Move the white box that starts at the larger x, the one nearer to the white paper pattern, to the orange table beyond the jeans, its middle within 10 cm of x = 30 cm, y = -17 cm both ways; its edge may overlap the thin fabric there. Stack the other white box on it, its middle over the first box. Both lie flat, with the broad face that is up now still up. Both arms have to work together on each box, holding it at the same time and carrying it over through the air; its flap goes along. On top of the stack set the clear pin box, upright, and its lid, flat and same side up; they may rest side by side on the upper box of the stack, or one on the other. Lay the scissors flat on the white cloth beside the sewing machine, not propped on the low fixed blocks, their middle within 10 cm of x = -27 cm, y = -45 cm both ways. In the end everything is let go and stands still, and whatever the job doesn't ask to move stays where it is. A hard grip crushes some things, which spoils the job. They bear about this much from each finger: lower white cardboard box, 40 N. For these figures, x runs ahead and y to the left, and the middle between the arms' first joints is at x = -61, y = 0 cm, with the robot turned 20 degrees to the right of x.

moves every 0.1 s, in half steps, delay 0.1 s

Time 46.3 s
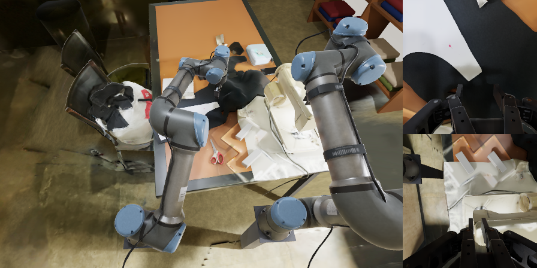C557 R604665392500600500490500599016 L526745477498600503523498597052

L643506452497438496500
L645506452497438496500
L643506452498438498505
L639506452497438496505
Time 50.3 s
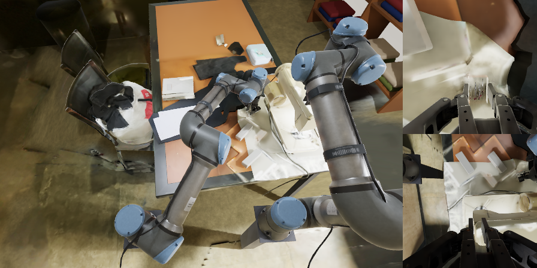C557 R604665392500600500490500599016 L573766460500600500450500587032

L502446502
L502448502
L502460502
L500476500
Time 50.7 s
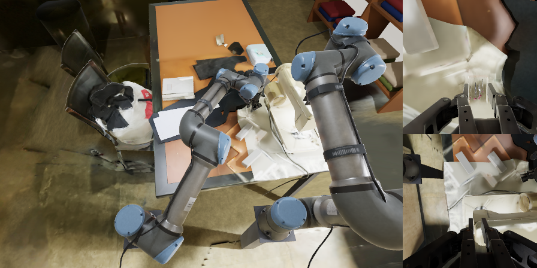C557 R604665392500600500490500599016 L573759460500600500450500587032

L500486500
L500492500
L502494502
L502494502
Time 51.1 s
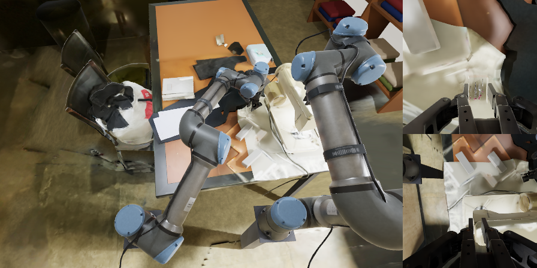C557 R604665392500600500490500599016 L573758460500600500450500587032

L502494502
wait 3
L485492506
L469484512500502500490
L441466526502506500490
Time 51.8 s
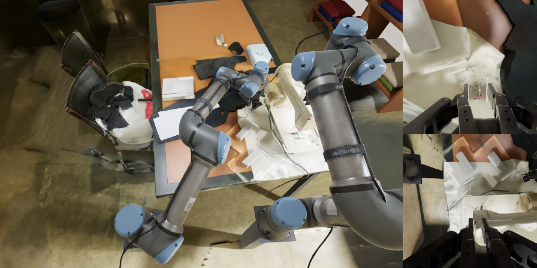C557 R604665392500600500490500599016 L572757460500600500450500587032

L424454535502508500490
L399444544502512502490
L386442548502512502490
L372452554504514501490
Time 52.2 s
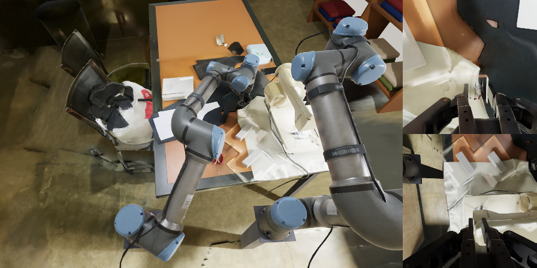C557 R604665392500600500490500599016 L557749467500600501455499589032

L371462556504514499490
L367480557504516501490
L367488557502518502490
L367496557504518501490
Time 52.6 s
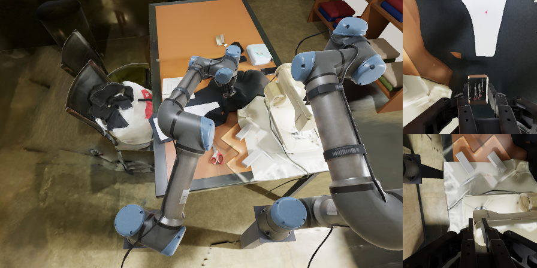C557 R604665392500600500490500599016 L534743477499600503464497593032

L367496557504518499490
L366496555504516499490
L367496557502518502490
L367496557504518501490
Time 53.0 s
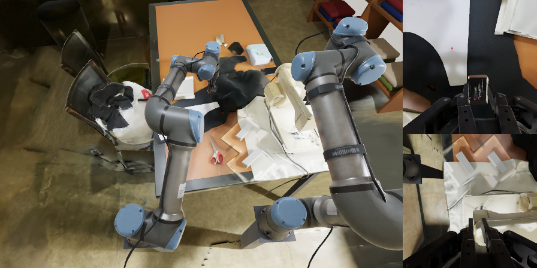C557 R604665392500600500490500599016 L509743487499600505474495596032

L367498557504518501490
L367500557504516501490
L369498557502516502490
L382510551502514502490
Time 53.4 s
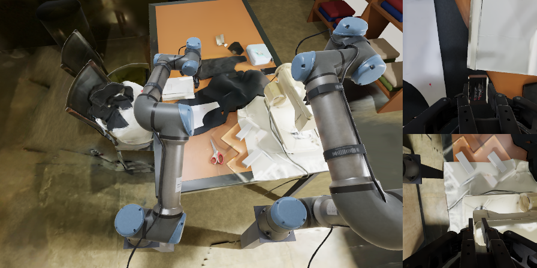C557 R604665392500600500490500599016 L485743497499600507485493599032

L393522545502512500490
L414532538502508500490
L424536533
L445538524
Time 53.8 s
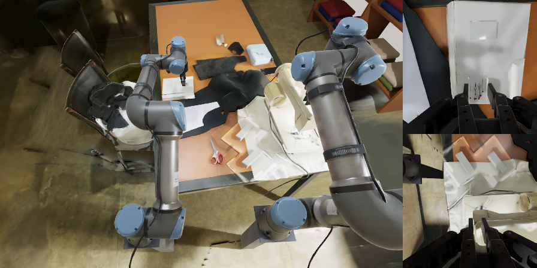C557 R604665392500600500490500599016 L467746505500600508492491599032

L458536518500502500490
L479532509
L490526503
L498516500
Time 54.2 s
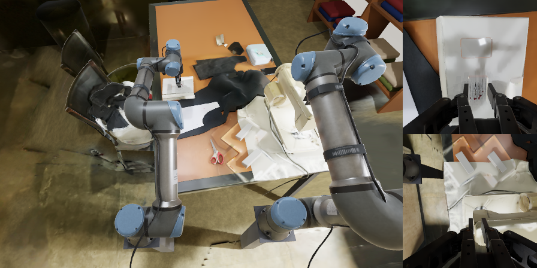C557 R604665392500600500490500599016 L461752508500600509493491599032

L498510500
L498504500
hold
hold
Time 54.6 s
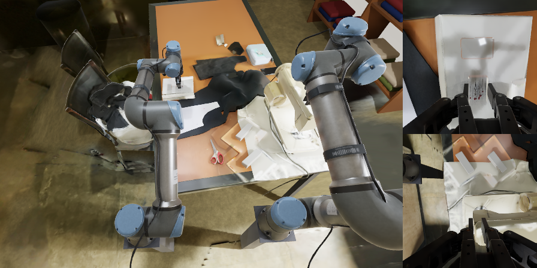C557 R604665392500600500490500599016 L460754508500600509493491599032

L498502500500500500514
L500500500500500500514
L500500500500500500514
L500500500500500500505
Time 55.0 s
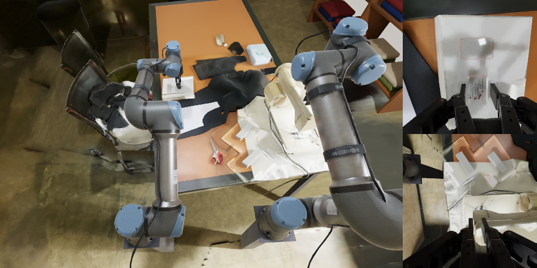C557 R604665392500600500490500599016 L460754508500600509493491599043

L500482498
L499464496
L505436479500504500500
L511418464500508500500
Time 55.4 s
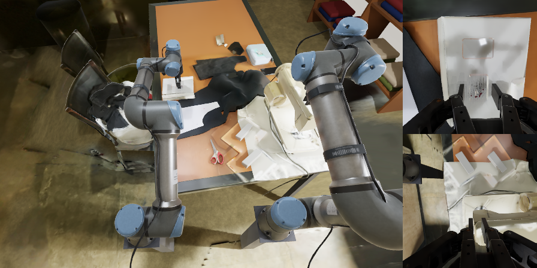C557 R604665392500600500490500599016 L460751507500600508493492599046

L533442421500522502505
L552474392500532502505
L562498368498540502509
L559498373498538500505
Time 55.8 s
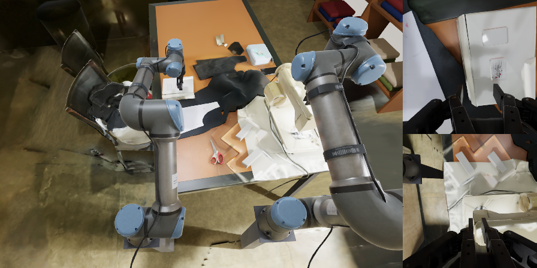C557 R604665392500600500490500599016 L466743492500600508507492599051

L561500370498538500508
L561500370498538502500
L563500370498540502508
L561500370498540502500
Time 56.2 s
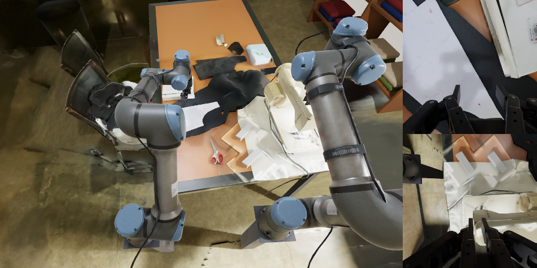C557 R604665392500600500490500599016 L477744468501600506531494595059

L561500370500538500508
L561500370500538500500
L561502370498538502507
L561502370498540502500
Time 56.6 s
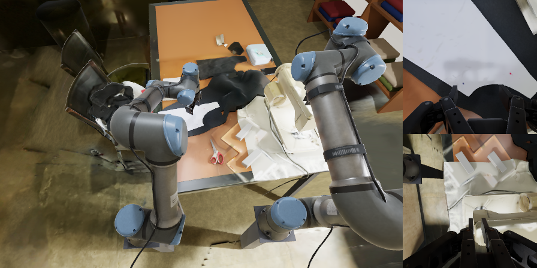C557 R604665392500600500490500599016 L488745445502600504553495584067

L561502370498540502507
L559502371498540500500
L561502370498538500508
L561502370498538502500
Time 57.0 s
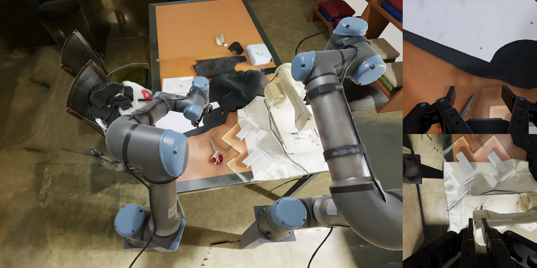C557 R604665392500600500490500599016 L499746421501600502573498568074

L561502370498538502508
L559502371498540502500
L559502373498538500508
L559502375500538500500
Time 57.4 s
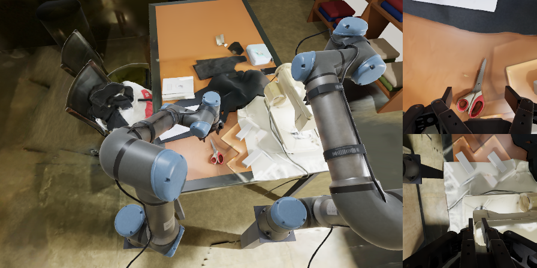C557 R604665392500600500490500599016 L510747397500600500587499549083

L547522403500530500505
L534540427500522500500
L515550466500510500500
L508544483
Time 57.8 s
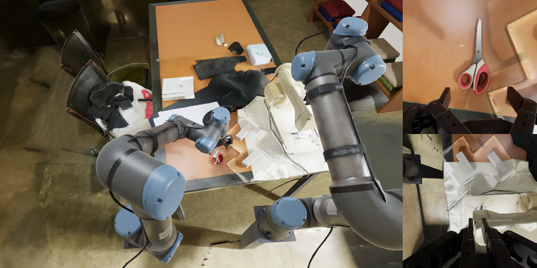C557 R604665392500600500490500599016 L518751380500600500595500533088

L500526500
L500510500
hold
hold
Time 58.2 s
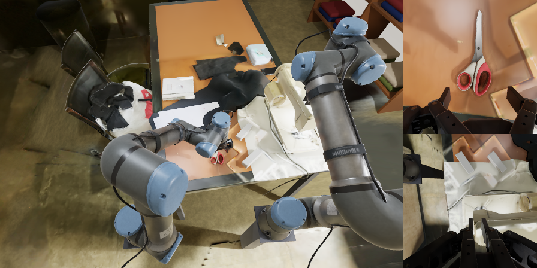C557 R604665392500600500490500599016 L518756379501600500595499532088

L500516498
L497532496500502500500
L497552494
L495560495
L498552498
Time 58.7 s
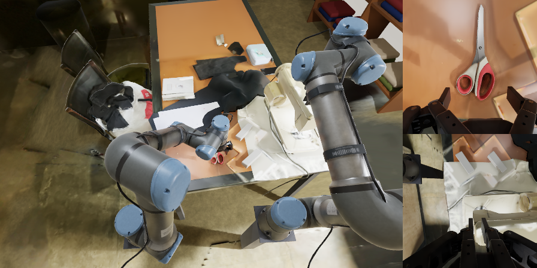C557 R604665392500600500490500599016 L518762379501600500595499531088

L498538500
L500522500
L500520498
L500512500
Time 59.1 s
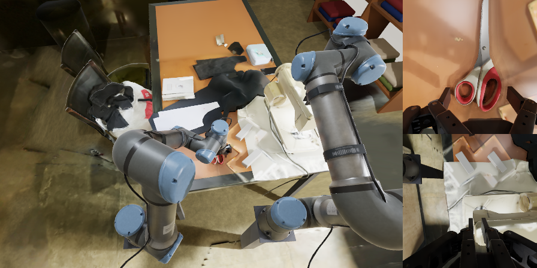C557 R604665392500600500490500599016 L518769379501600500595499531088

L500506500
hold
hold
hold
L500500500500502500470
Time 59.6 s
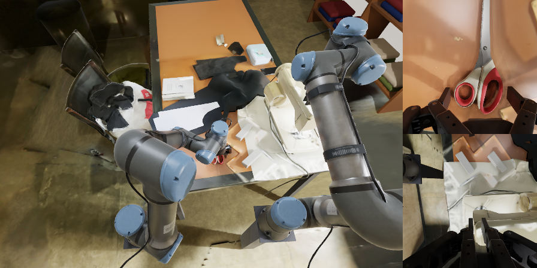C557 R604665392500600500490500599016 L518770379500600500595500531088

L500498500500502500470
L500498500500500500471
L500500500500500500484
L502500502500500500484
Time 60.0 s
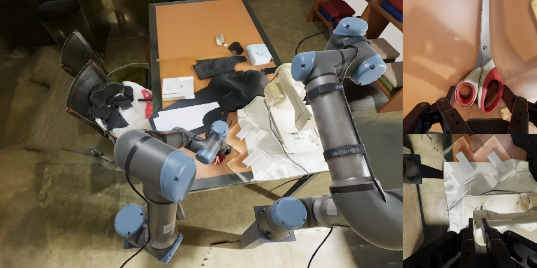C557 R604665392500600500490500599016 L518770378500600500595500530074

L502500502500500500484
L500488500
L500478500
L500460500
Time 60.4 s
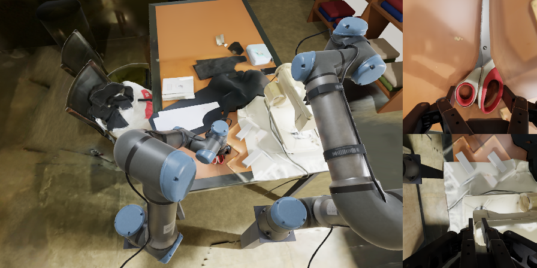C557 R604665392500600500490500599016 L518769378500600500595500531074

L502452502
L500454502
L500464502
L500482502
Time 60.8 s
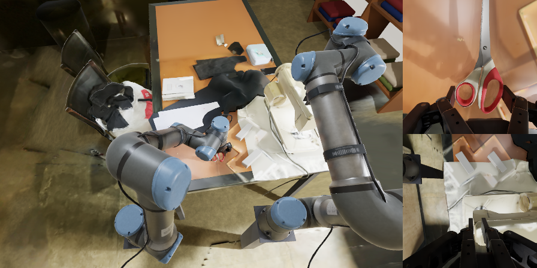C557 R604665392500600500490500599016 L518761378500600500595500531074

L500492502
hold
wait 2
L517492508500504500490
L532484516
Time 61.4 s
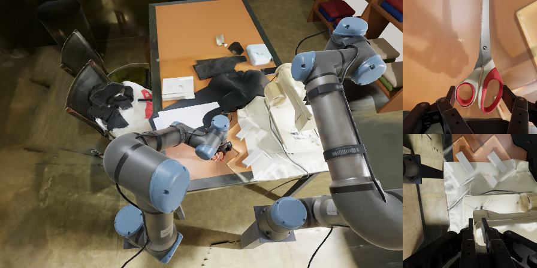C557 R604665392500600500490500599016 L518760379500600500595500531074

L566468527500510500490
L584462535500512500490
L614460547500520500490
L625468553500524500490
